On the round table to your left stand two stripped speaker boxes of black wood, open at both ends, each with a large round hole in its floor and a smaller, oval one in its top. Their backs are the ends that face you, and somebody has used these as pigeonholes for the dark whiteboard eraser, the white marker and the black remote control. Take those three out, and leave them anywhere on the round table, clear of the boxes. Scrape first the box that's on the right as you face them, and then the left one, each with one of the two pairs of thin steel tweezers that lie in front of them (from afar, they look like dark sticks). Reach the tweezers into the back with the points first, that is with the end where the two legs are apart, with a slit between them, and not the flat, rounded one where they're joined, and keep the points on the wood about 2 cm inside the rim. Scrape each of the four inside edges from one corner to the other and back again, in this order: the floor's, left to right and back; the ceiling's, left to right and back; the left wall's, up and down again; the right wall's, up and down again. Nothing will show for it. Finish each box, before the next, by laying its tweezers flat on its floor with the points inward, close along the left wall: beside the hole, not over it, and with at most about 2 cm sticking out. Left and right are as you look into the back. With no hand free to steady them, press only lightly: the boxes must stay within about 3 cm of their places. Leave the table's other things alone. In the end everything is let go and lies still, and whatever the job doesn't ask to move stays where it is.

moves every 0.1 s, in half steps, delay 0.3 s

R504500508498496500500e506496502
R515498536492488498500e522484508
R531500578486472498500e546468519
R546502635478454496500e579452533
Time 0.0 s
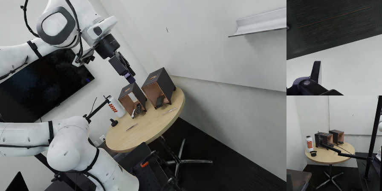C519 R470534388508600497493504600087e349476360

R551512697474436496500e609438546
R538530757474418500500e637432562
R527528700482438504500e613446550
R500544732486428508500e625452560
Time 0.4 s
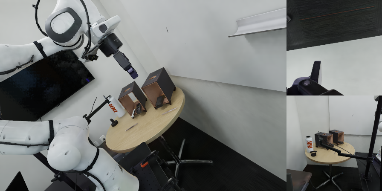C519 R472535399511599491480511597087e354473362

R462558769490416512500e633460570
R463544715494432510500e605472556
R416558751498424514500e613480566
R370562768504416518500e617488574
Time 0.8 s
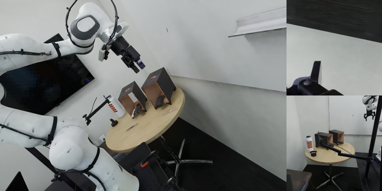C519 R474540428516597484452522585087e367466368

R393546708506434516500e593494559
R351546716510430520500e597500562
R327538707514428524500e595506565
R368524656510446520500e575506553
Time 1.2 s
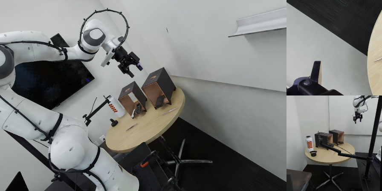C519 R459550469516598489419520555087e382463378

R356518642512450522500e571510555
R372508620512456520500e561512549
R398502598512462516500e551512539
R435498565508476512500e536508527
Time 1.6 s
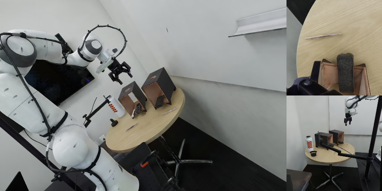C519 R436556494510599497405510530087e392463385

R475494536506486506500
R502492520504492502500
R512492514504494500500
R510492510
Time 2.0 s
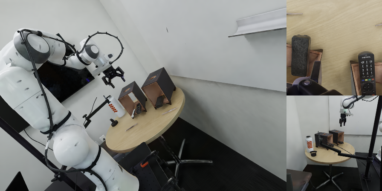C519 R417558508501600503401501512087e399464391

R508492510
R506494508
R504496506
hold
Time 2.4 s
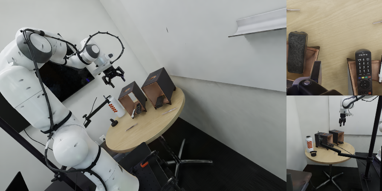C519 R418558509500600503401500510087e400465392

hold
hold
hold
R504504498e504500502
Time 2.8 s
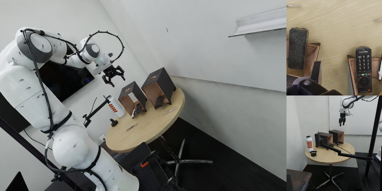C519 R418557510500600504400500509087e400465392

R514512498498502498500e512502506
R532528496496504496500e522506510
R550546493494508492500e536508517
R564564493494512490500e552514523
R578582491494514490500e566518527
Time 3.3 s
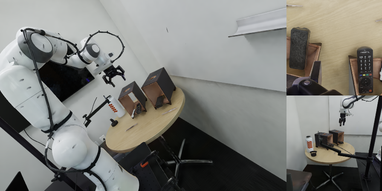C519 R420558510501600504400501508087e401465392

R586598489494516488500e578524529
R588610489494516488500e588530529
R584616489496514488500e598538526
R578622491500512490500e604544524
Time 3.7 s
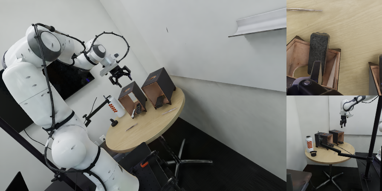C519 R431566509508600501401508510087e408467395

R570624493504512490500e610552518
R562626495508510492500e614558510
R548624499512508496500e616566504
R534622503516508498500e616572498
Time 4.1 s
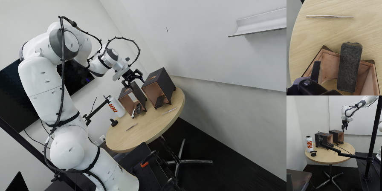C519 R446581507516599498402517514087e422472398

R520616508520506502500e614578490
R506608512524506506500e610584484
R492596516528506508500e604586476
R480584518530506510500e596588473
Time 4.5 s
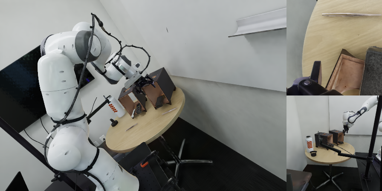C519 R457598508522597504404521516087e439481399

R470572520532504514500e588590469
R462560523532504516500e579588465
R458548521532504516500e569586465
R454538519530504516500e559582465
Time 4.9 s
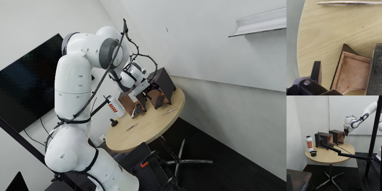C519 R460612511522596518403518519087e454493396

R452528517528504516500e549574465
R454522515526504516500e542566469
R458516511522504516500e532554474
R462512505516504514500e522542480
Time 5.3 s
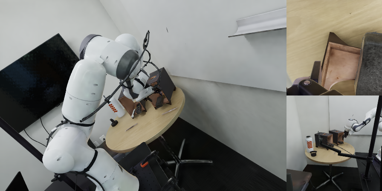C519 R457617516517592534403510521087e464505391

R468510498510504510500e514526486
R474510492504504506500e506512494
R476510488
R478510486
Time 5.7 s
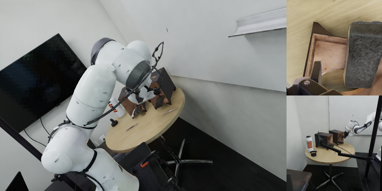C519 R454618519512588545402502522087e469514387

R480510486
R482512484
R486510486
R494508488
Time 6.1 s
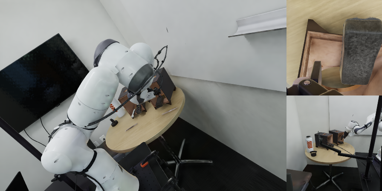C519 R453618520511588547402501522087e470516386

R500506490
R506504492
R508504494
R508502496
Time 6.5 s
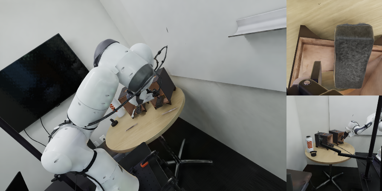C519 R450619519510588547403499523087e470516386

R506500496
R504498498
hold
hold
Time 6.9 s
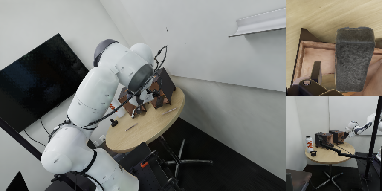C519 R450620518510588546403499523087e470516386

hold
hold
R498502502
R498502504
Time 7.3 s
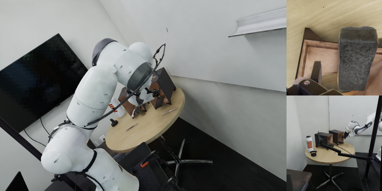C519 R451619518511588546403500523087e470515386

R498502504
R498502504
hold
hold
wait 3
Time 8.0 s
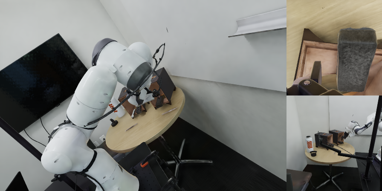C519 R450620517511588546403500523087e470515386

R506512518
R510524530500498498500
R511538536500496498495
R507546540500494500495
R505552538500494502494
R503556538502492502500
R503558536502492504495
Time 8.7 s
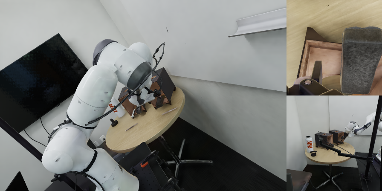C519 R452621519513588545403502524086e469515389

R501560534502492504500
R498552530504492504500
R496544528504490504500
R494532520504490506500
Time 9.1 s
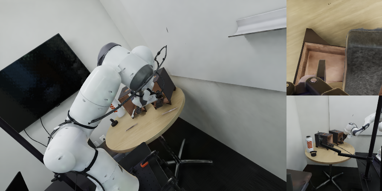C519 R454628524514589544403504524077e469520395

R492522514504492506500
R492516510502492504460
R490512506502492504460
R490510506502492504460
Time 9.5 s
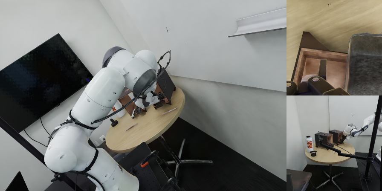C519 R455633527514589544403503523076e470524397

R490510504502492504460
R492510502502494504460
R494508500500496504460
R490494486500498504460
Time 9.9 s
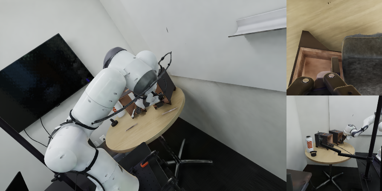C519 R455633527513589545402503522050e470525397

R486480474502500504460
R473460440502502506460
R463442411
R460438389
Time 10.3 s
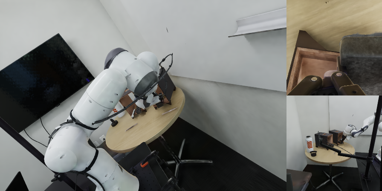C519 R454634527512588545402502521043e470526396

R464440379
R466448375
R474460400498504496490
R465468409498498496490
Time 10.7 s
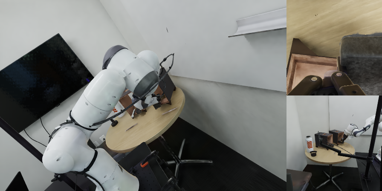C519 R449629520508588547402498520043e472523389

R453472413498492494490
R441474411498488496490
R455476429498492496490
R447484437500484494490
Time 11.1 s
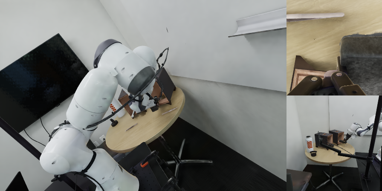C519 R446625508507588547402498519043e472517380

R437490445500476494490
R431494449500472494490
R427512451500468494490
R431524453500468494490
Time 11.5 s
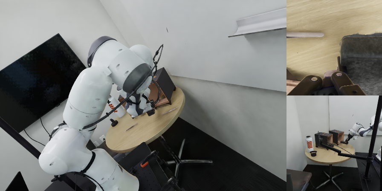C519 R436624499503588547401498510043e471513375

R445526459500472496490
R462536471498480498490
R474540482500486498490
R480538490500490498490
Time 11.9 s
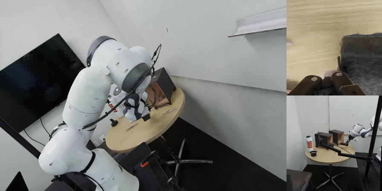C519 R426627494497588547400499495043e471512375

R484534498502494500490
R490530504
R494526508
R494522508
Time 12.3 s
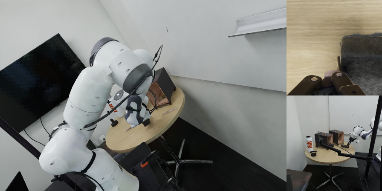C519 R422633490495589546401500488043e471514377

R494518508
R494518508
R496518508
R496516508
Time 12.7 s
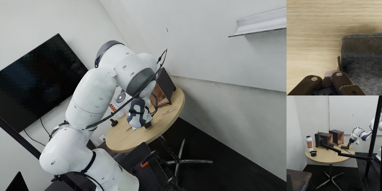C519 R422637489494589546401500486043e472518377

R496510506
R496504506
R496500506
R496498506
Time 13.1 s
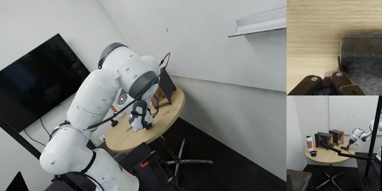C519 R422640490493588546401500486043e473521378

R496498506
R498498504
R498498504
hold
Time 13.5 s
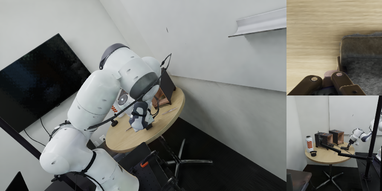C519 R421640490493588546401499486043e473522378

hold
R502496502
R502496502
R500496502
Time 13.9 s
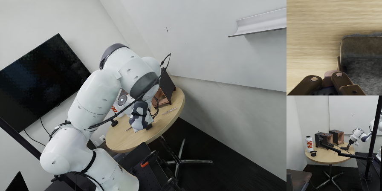C519 R421641490493588546401500487043e473522379

hold
hold
hold
hold
hold
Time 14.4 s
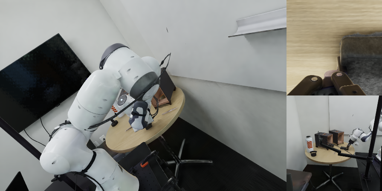C519 R421640491494588547401500487043e473522379

R500500498500500500524
R500500498500500500524
R500500498500500500524
R500498498500500500516
R502486492500500500508
R502472488
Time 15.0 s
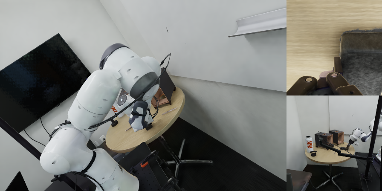C519 R421640491494588547401500487050e473522379

R504434476
R503402464
R498406486496500498500
R492424512494500496500
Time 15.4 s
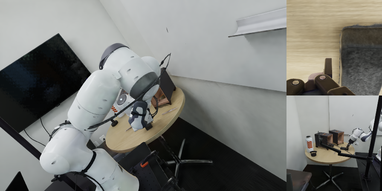C519 R421639491494588547401500487067e473522378

R483450538494500494500
R477470562494500494500
R475486580494502494500
R477492594496504496500
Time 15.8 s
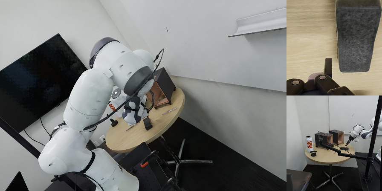C519 R420627492493587549400497491067e472515373

R485496576496504496500
R483496578498506498500
R483498582498506500500
R479498590498508502500
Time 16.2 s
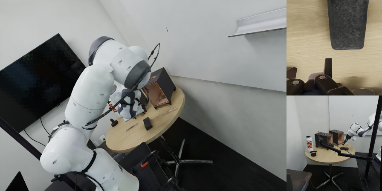C519 R416622503495588548400500491067e469512384

R483500574498506502500
R479500578496506502500
R479502576496506504500
R481502574496506504500
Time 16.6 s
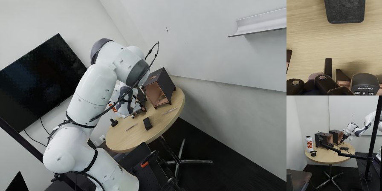C519 R414621512498588548400501493067e467513393

R483502564
R485504556498504502500
R489504546
R491506540
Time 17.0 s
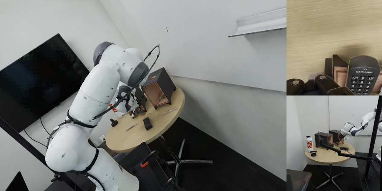C519 R411620523499588548400501496067e465516401

R493506534
R494506528496504502500
R494506524
R494506522
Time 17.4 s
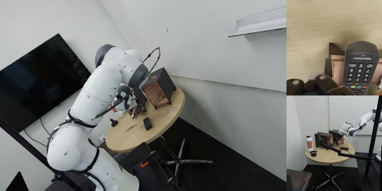C519 R408620530500587549400501498067e463519407

R492506522
R492506522
R494506516
R496506512
